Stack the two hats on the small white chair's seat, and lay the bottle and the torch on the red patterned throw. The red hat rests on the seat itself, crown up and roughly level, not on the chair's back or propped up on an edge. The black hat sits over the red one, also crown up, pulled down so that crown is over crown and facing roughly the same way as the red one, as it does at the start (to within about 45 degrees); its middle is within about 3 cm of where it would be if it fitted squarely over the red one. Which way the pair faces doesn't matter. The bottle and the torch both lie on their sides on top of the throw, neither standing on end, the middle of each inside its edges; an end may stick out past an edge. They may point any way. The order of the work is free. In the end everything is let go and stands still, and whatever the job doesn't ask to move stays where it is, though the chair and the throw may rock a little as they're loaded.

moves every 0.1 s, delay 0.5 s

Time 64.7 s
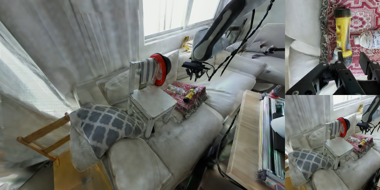C543 R596615410510599496435510576033e615463341

R478481507491514521500
R479481507492514521500
R479482508492515521500
R479482508492515521500
R480483508492515521500
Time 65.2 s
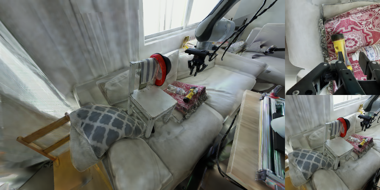C543 R589603407483597482449507586032e626457339

R481483509492515521500
R482484509492516521500
R483484510492516521500
R484485509492516521500
R485487508492517520500
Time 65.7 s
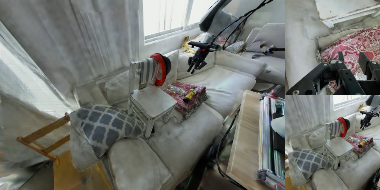C543 R580595405452584476466507594032e634456340

R486490507492517520500
R486492506492517519500
R486492505491517519500
R487493505491517519500
R487493506491517519500
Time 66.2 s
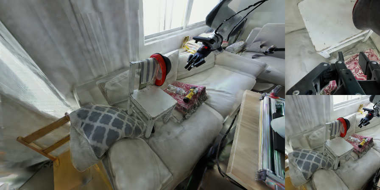C543 R573587405429567478480511597032e639456341

R488494506491517519500
R489495506490517519500
R489495505490517519500
R495501506493513513500
R500507507496509507500
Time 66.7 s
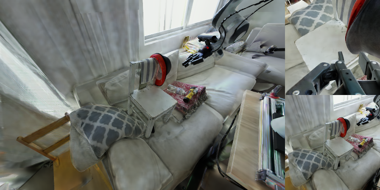C543 R564579404409540489497520598032e643457342

R503510508498505502500
R504511508499504500500e498506506
R504511508499503499500
R504512508499503498500
R504512506499502498500
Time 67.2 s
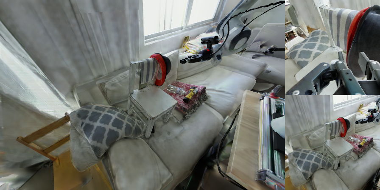C543 R560574404402521499505529596032e645458344

R503511505
R501509504
R500505504
R499502504
R499501503
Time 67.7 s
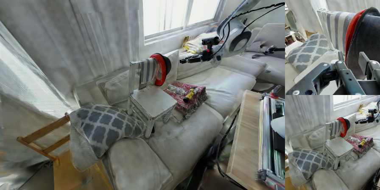C543 R560574405402520501507530595032e646459345

R499500502
hold
hold
hold
hold
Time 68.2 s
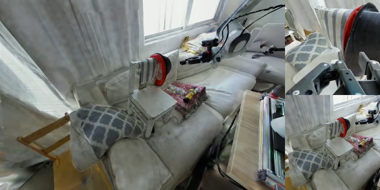C543 R561576406402521502508530595032e645460346

hold
R486504499
R472509498
R461512498
R454515497
R456515499
R462514500
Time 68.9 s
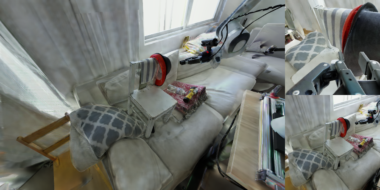C543 R561577406402522502509530595032e644460347

R474511502
R479508504
R483506504
R484504504
R484503503
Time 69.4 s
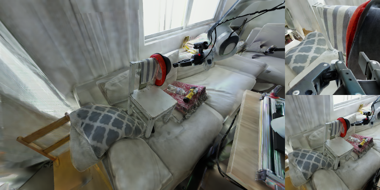C543 R545581404403522501508531595032e639464349

R486503502
R487503502
R488503502
R489503502
R491502502
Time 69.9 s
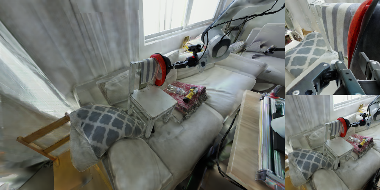C543 R540583405402522501509531595032e637466352

R492502502
R494501502
R495501502
R497501501
R497500501
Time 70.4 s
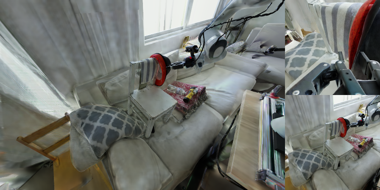C543 R536584405402522501508531595032e635468353

R497500501
R497500501
R498500501
hold
hold
R501500501500500500468
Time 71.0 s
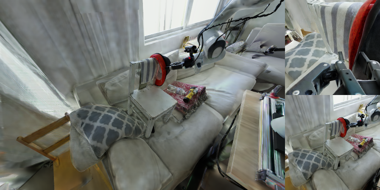C543 R535584405402522501508531595032e635468353

R501500501500500500468
R501499500500500500471
R501499499500500500480
R500499498500499500490
R500499498500499500490
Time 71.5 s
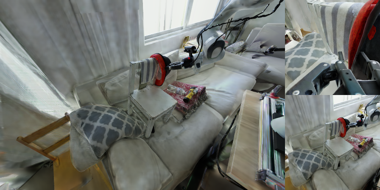C543 R534585406402522502508530595029e634469353

R500499498500499500490
R500499498
R500499498
R500499498
hold
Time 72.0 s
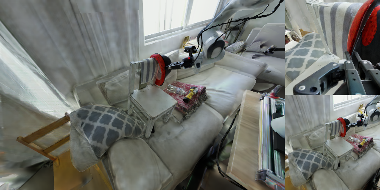C543 R535585406402522502508530595009e635469354

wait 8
R512500508
R524501516
R524501517
R531501524
R535500528
R527499524
R532501520503499501491
R536504515507497501491
R530504511507497501491
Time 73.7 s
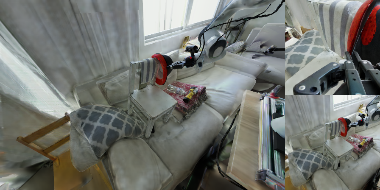C543 R542586409403524500507529596009e638469354

R530504502512495500491
R529505493517492500491
R530507485521489499491
R533506479523488499491
R535505477524488499491
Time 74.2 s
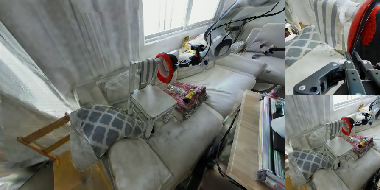C543 R553587413403525499505525597009e641469355

R536503475525488498491
R536500475525488498491
R536499474525488498491
R535498474525488498491
R535499474525489498491
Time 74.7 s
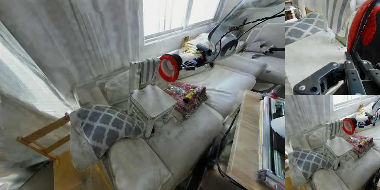C543 R563592408405530492492501600009e644469354

R532501474525489497491
R529502473525489497491
R523504472526489496491
R519504471526489496491
R512505470526488495491
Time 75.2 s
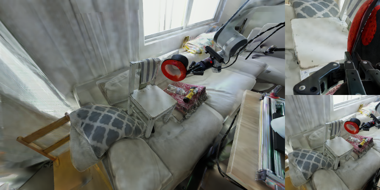C543 R574595399408537486474472593009e646466352

R507505469526488495491e487480478
R498505467526488495491
R490506466526488495491
R482506466526489496491
R477506465526490496491
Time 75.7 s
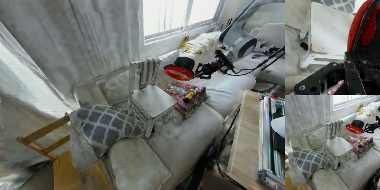C543 R582599389412545484460448575009e646461348

R482502476520494497491
R481503476519494497491
R479504477521493497491
R483502484518495497491
R476504486517495497491
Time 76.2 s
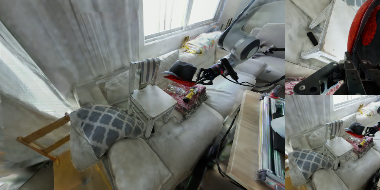C543 R576604374418554483445430545009e641457343

R470506490516495497491
R466507493516496497491
R461509501513497497491
R458511510510498498491
R455513519508499498491
